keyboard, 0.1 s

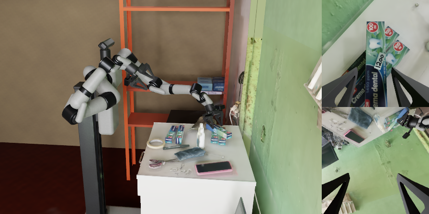R -57 425 1518, 78 62 -8, 38 -37 85, 89. L 334 748 1724, 33 80 -50, -84 1 -54, 65. Camera 819, 0 34 94, 100 0 0

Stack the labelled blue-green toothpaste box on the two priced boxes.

L> a7 r15 w9 z2
